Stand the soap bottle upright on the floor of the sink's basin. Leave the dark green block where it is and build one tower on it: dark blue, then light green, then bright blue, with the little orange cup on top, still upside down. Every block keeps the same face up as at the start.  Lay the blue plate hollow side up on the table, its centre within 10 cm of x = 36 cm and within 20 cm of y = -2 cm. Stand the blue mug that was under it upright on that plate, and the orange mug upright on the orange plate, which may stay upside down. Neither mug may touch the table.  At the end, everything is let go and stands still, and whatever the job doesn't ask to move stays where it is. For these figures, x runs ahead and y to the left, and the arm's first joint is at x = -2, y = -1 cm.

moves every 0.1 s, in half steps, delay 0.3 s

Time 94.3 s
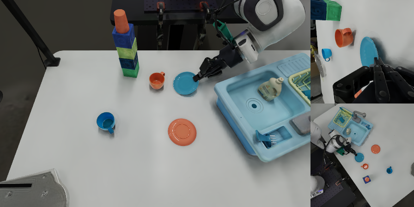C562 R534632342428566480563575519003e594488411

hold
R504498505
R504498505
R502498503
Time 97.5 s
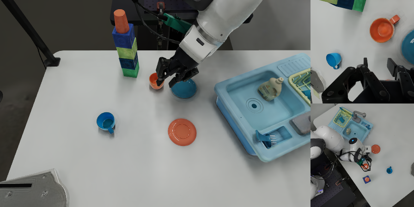C562 R502616325454588489587547517048e554467391

R419500450509498479505
R419502453512498479509
R420504454512498479505
R423506455514498478508
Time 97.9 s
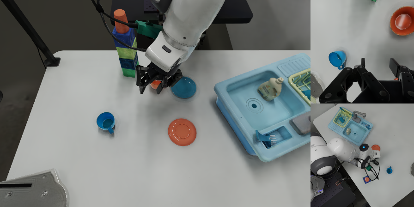C562 R490616318467594489592535517057e532464387

R421510456512498476500
R421514456512498476509
R425522455512498476505e416554489
R448532466510496483500e443554482
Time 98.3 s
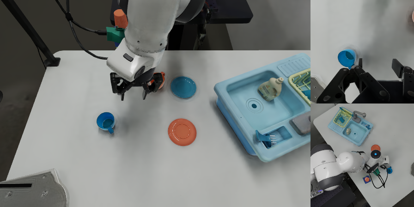C562 R477614311478597492596523517067e513465388

R459538468510496483505
R469540471511496485505
R470536472511498485505
R467534475509498486500
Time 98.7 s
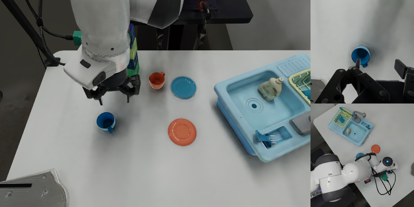C562 R466611306487599494598514517074e501467389

R474532482507498490500
R479532485507498490500
R485532489507496490500
R487530489507496490500
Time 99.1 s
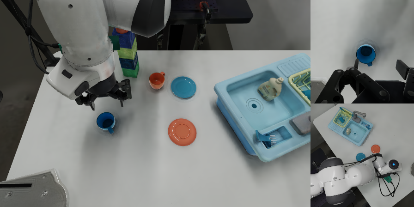C562 R461612303493600496598508517079e497471389

R485530489507498490500
R485530489507498490500
R486530491507498490500
R491530494507498493500
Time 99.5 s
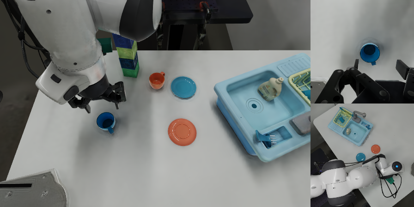C562 R458613301495600497598505517079e494474389

R495530496505498494500
R500530500505496494500
R503528500506496495500
R501528502506496495500
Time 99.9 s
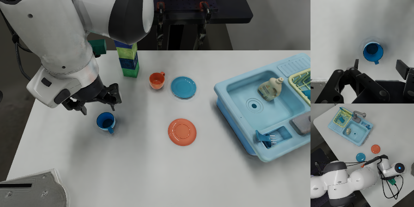C562 R456613300497600497599503517079e492476388

R501528502506498495500
R500524500505498496500
R499518498
R499510498
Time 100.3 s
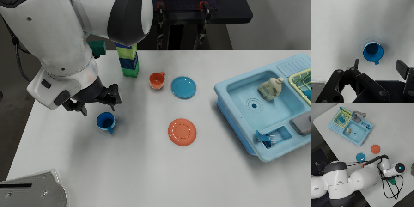C562 R456614300498600498598502518079e492477388

hold
R500496500
R501494502
R502494503
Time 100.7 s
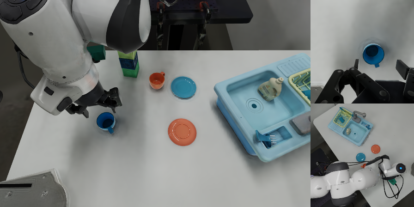C562 R456617300499600500598501518079e491480387

R502496503
R501496504
R501496504
R501496504
R501496504
R501496504
R502516503
R502538503
R502554503
R501564502
R498564494
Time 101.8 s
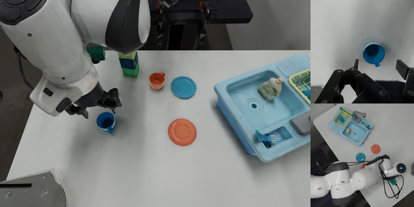C562 R456617300500600500598500518079e491480387

R492558486
R489550481495500504500
R488536479494500505500
R486532478494500505500
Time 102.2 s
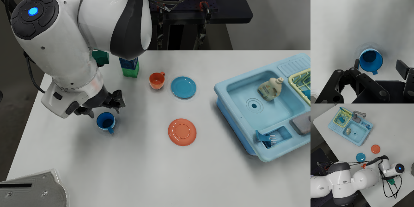C562 R458623302501600503598498518079e490483386

R486532478494500505500
R486534481494500505500
R486538481494500505500
R487534482494500505500
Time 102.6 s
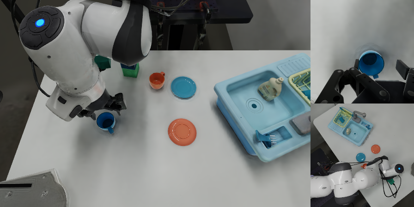C562 R458627302502600503598498518079e490486385

R486528481494500505500
R486522481494500505500
R486518481494500505494
R487516482494500505494
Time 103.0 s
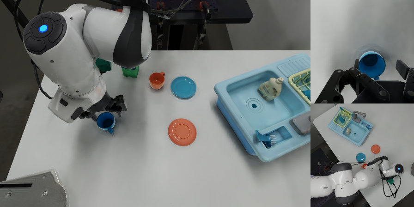C562 R458629302502600503598498518079e489488384

R488518484494500505487
R489518488495500504492
R493516493498500504488
R494508495500498503494
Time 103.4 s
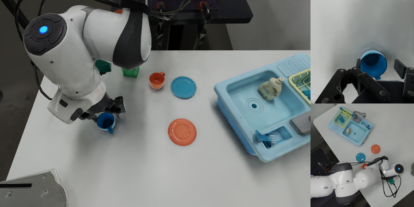C562 R457630301501600501598498518071e489489384

R496500495500498503490
R499496498501498502495
R500496500501498502460
R501496502501498502460
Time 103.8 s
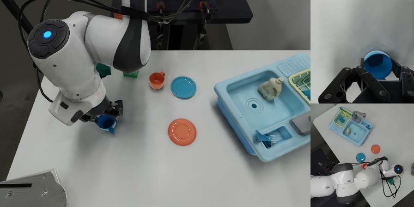C562 R456632300501600500598499518058e489491383

R501498504501500502460
R501498504
R499498506
R501498504
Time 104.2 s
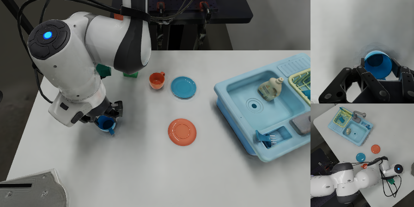C562 R456632299500600500598500518057e489491383

R501496504
R501496504
R501496504
R502496503
R502496503
R502496503
R502496503
R502496503
R502496503
R507478507
R514458509
R540426525
R567400538
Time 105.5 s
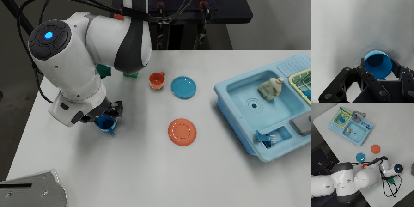C562 R456632299499600500598501518057e490490383

R588396550
R598400557
R596420561
R592440562
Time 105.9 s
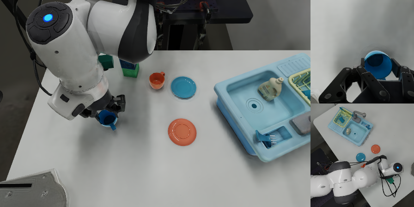C562 R460624302499600500598501518057e492482385

R588464560
R586478557
R585492552
R587500548
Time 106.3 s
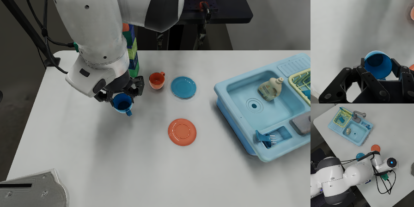C562 R474612309499600501598501518057e499468390

R585508545
R582514542
R580518538
R577518538e542490497
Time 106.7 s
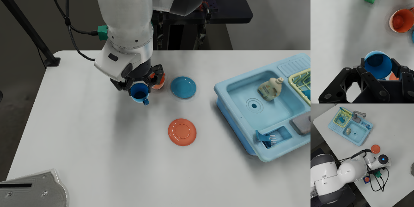C562 R486612317499600501598500518057e504462393

R573518536e545492494
R573518536
R573518533
R573520533
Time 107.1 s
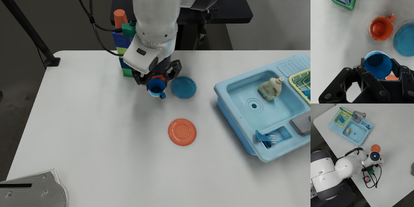C562 R499616325500600501598500518057e509460393

R570522531
R563522529
R546518516
R536522509
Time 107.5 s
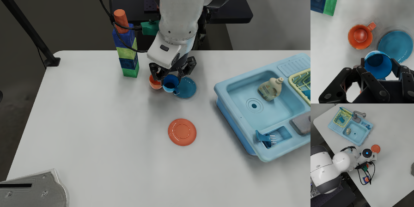C562 R511620332499600501598500519057e515460391

R527524503
R522528499
R519530496
R517530493
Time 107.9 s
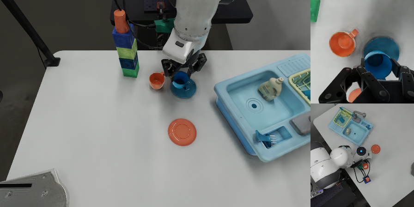C562 R519623337499600501598500519057e519460390

R512526489
R507528485
R503530483
R500532483
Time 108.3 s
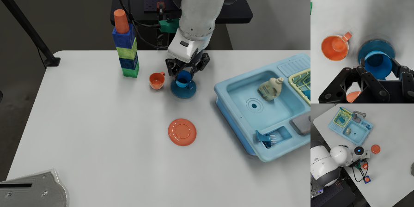C562 R523625339499600501598500519057e521461389

R501534482
R500530480
R501524477
R501520474
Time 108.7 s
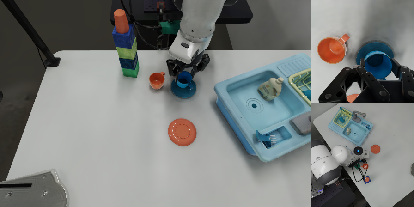C562 R523627340499600501598500519057e522462388

R500516473
R500516473
R500516473
R500516476
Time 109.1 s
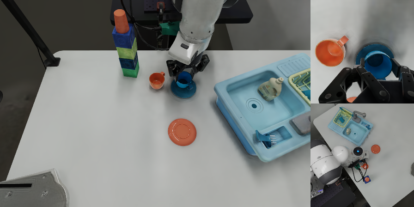C562 R523628341500600501598500519057e522463387

R500514483
R499510491
R498504497
hold
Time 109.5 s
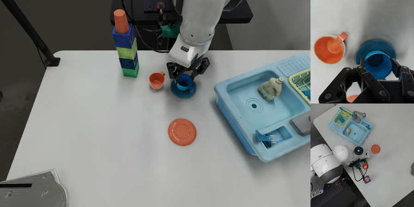C562 R524629338499600500599501517057e523465386

R497496502
R498496504
R500496503
R500496503
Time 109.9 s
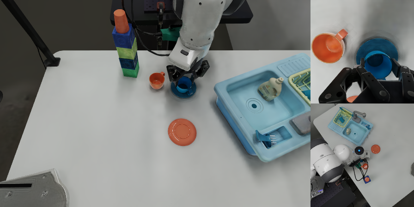C562 R523631337499600500599501517057e523466385

R500496503
R500496503
R500496503
R500496503
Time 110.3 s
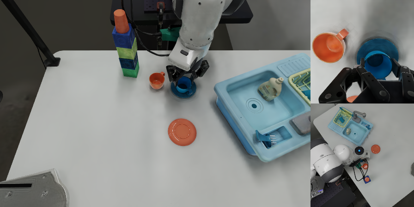C562 R523631337499600500598501518057e523466385

R500494503500500500518
R500494503500500500518
R500494503500500500518
R500494503500500500512
R495474504
R491454504
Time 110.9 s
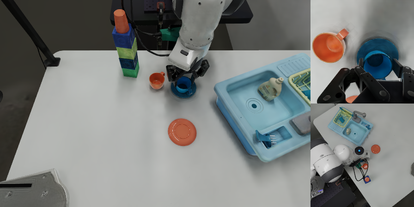C562 R523631337499600500598501518068e523466385

R468436511500512500500
R449426518502524499500
R432432525504532499500
R427444528506534498500
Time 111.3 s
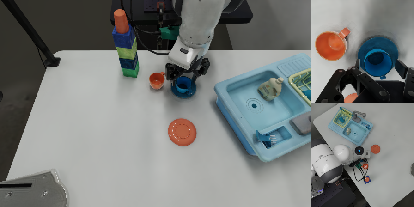C562 R522628336499600499598501517075e522464387

R449462525506526498500
R458476523506522498505
R467484519506520498505
R470488517506520498500
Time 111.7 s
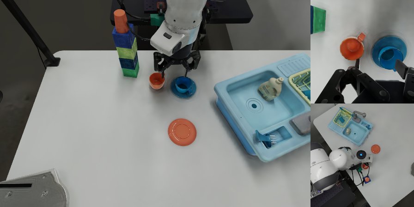C562 R512620338499600497600501504075e518458393

R473490514506518498500
R482490513506514498500
R487490512506514498500
R488492511506512498500
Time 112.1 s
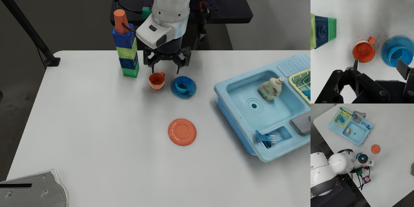C562 R505617339499600497600501495081e515455395

R488492511506512498500
R488492511506514498500
R488492511506514498500
R490492510506512498500
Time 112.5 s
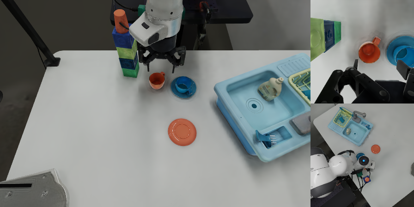C562 R501617340499600498600501491081e513455396

R494492509506510498500
R500494507506508498500
R505494506504508499500
R506494505504506499500
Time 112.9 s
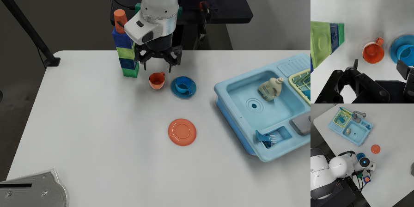C562 R499616341499600498599500487081e512455397

R506496505504506499500
R506496505504506499500
R506496505504506499500
R505496504
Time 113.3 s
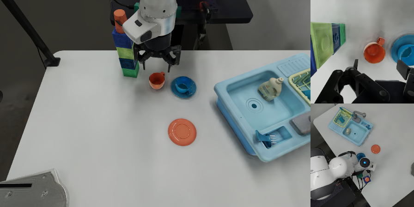C562 R498616341499600498599500486081e512454397

R506498501
R504500499
hold
hold
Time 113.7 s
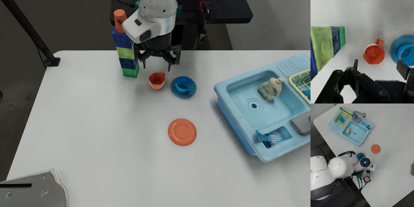C562 R498615342500600500599500483081e512454398

hold
hold
hold
R499522498
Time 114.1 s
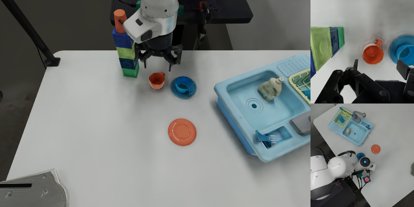C562 R499615342500600500599500483080e513454398

R498544497
R498560497
R497570492
R494570485
R492564479
R491556477
R491544477
